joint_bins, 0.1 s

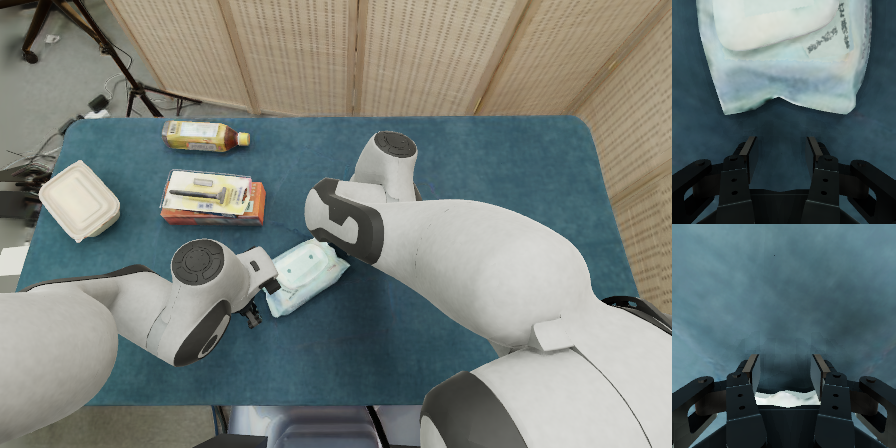R joints 14 32 6 -115 18 139 12, 535 -22 32, -17 21 -96, -79 -61 1, 42. L joints 16 10 -22 -157 19 166 -17, 382 183 26, 0 2 -100, -79 -61 -1, 40. Camera 246 -19 852, 37 2 -93, 6 -100 0

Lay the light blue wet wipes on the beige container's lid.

128 129 128 128 128 129 128 127 127 129 129 128 130 129 127 121
